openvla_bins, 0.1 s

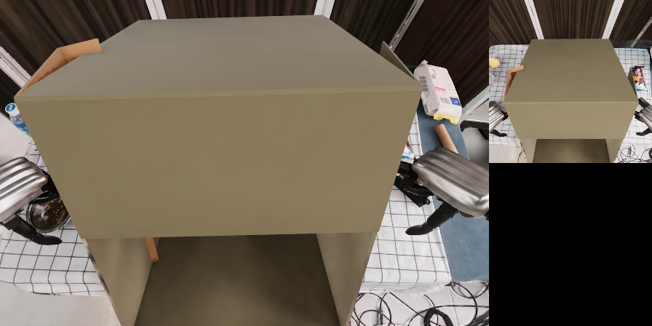R 240 60 504, -60 46 65, -54 -84 9, 105, tips -18 63 141, -24 158 141, -27 81 82, -41 81 70, -57 80 61. L -284 74 509, 52 37 77, 48 -87 9, 102, tips -17 61 142, -10 153 146, 9 80 89, 27 80 84, 43 78 76. Camera 882, -2 -40 -92

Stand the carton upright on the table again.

128 126 126 128 128 128 255 128 128 128 128 128 128 128 128 128 128 128 128 128 128 128 128 127 126 128 128 128 255 128 128 128 128 128 128 128 128 128 128 128 128 128 128 128
